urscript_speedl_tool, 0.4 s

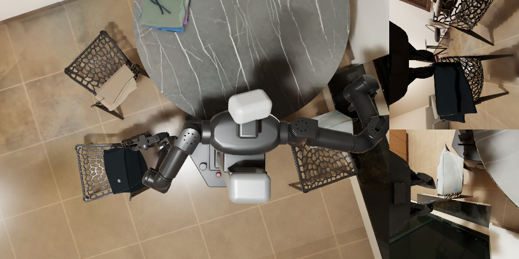R 840 1885 79, 21 92 -34, 91 -6 40, 37. L -415 1980 -129, -78 59 -22, 23 -6 -97, 9. Camera 2004, -2 100 -2, 100 2 0

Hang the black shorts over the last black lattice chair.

speedl(in_tool([0.000, 0.000, 0.000, 0.00, 0.00, 0.00]), a=5) # right
rq_move(151) # right
speedl(in_tool([0.000, -0.002, 0.015, 0.00, 0.00, 0.00]), a=5) # left
rq_move(255) # left
